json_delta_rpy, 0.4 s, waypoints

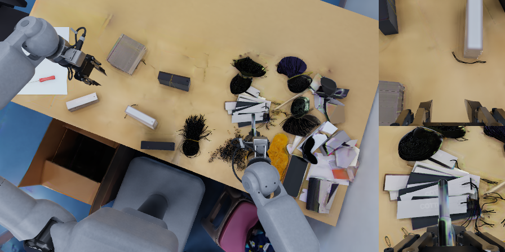R 505 -267 116, 54 5 -84, 35 -92 17, 15. L 478 322 170, -2 -31 -95, -100 6 0, 39. Camera 337 -68 1137, 10 3 -99, 36 -93 0

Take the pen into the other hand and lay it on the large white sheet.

{"right": {"position": {"x": -2.4, "y": 147.8, "z": 18.7}, "rotation": {"roll": -1.4, "pitch": -1.9, "yaw": 28.2}, "grip": 0.00}, "left": {"position": {"x": 21.7, "y": -142.0, "z": 10.3}, "rotation": {"roll": -4.8, "pitch": 0.4, "yaw": -5.5}}}
